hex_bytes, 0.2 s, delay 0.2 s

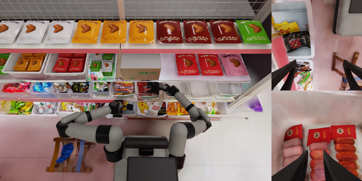R 86 1114 604, -72 67 16, 10 -13 99, 28. L -144 1119 419, 0 100 1, -2 1 -100, 89. Camera 1592, -1 88 47, 100 1 0

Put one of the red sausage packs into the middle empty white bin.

7D180281E82780B82E58080080080080080080002B
